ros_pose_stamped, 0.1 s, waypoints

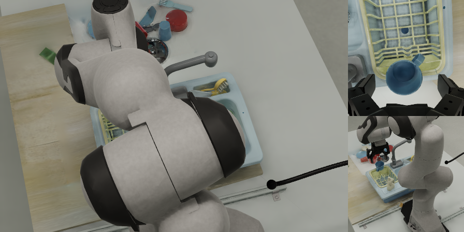R 420 55 188, -2 1 -100, 13 99 0, 80. Camera -243 109 1294, 45 -12 -88, -26 -96 0
pose: {position: {x: 0.4200, y: 0.0546, z: 0.1882}, orientation: {x: -0.066, y: -0.998, z: -0.003, w: 0.009}}
gripper: {position: 0.0800}

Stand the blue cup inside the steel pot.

pose: {position: {x: 0.4313, y: 0.0517, z: 0.1833}, orientation: {x: -0.072, y: -0.997, z: 0.001, w: 0.007}}
gripper: {position: 0.0796}
